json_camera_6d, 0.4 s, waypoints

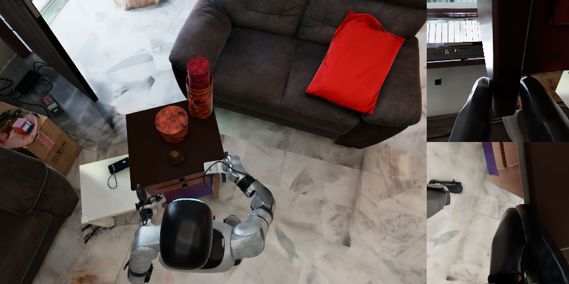R 26 116 1132, -29 20 94, -14 -98 17, 0. L -306 193 1099, -35 -78 51, 5 53 85, 23. Camera 1822, 0 -40 -91
{"right": {"position": [0.026, 0.116, 1.132], "rotation": [-0.948, 0.080, -0.307, -0.136, -0.977, 0.167], "gripper": 0.000}, "left": {"position": [-0.306, 0.193, 1.099], "rotation": [0.934, -0.325, 0.149, 0.049, 0.531, 0.846], "gripper": 0.023}}

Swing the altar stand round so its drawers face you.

{"right": {"position": [0.020, 0.110, 1.133], "rotation": [-0.944, 0.092, -0.318, -0.143, -0.980, 0.139], "gripper": 0.000}, "left": {"position": [-0.313, 0.198, 1.098], "rotation": [0.921, -0.343, 0.187, 0.032, 0.545, 0.838], "gripper": 0.000}}
